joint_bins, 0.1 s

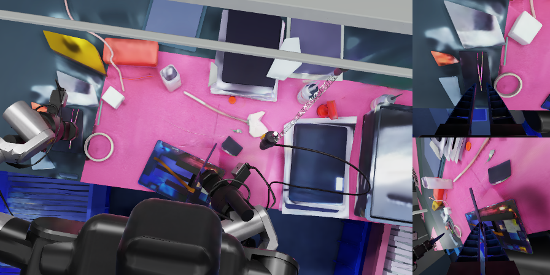R joints 23 -22 30 -136 -14 59 -21, 230 -52 90, 47 42 -78, -51 -59 -63, 6. L joints -19 85 -45 -110 -116 -55 -129, 296 388 80, 14 1 -99, 4 -100 0, 23. Camera 152 -68 1417, 14 2 -99, 15 -99 0

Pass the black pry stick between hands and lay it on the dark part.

127 128 129 130 126 125 127 0 128 128 128 128 128 128 128 60
